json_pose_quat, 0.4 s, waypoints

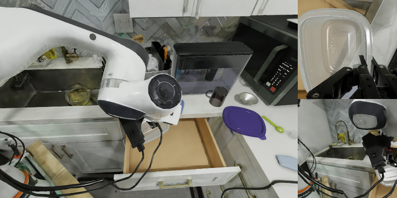R 469 -245 104, 34 40 -85, 33 79 51, 11. Camera 171 -476 566, 58 41 -70, 58 -81 0
{"arm": {"position": [0.469, -0.245, 0.104], "rotation": [0.125, 0.210, 0.939, 0.242], "gripper": 0.011}}

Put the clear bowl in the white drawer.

{"arm": {"position": [0.511, -0.320, -0.029], "rotation": [0.032, 0.072, 0.997, 0.016], "gripper": 0.000}}
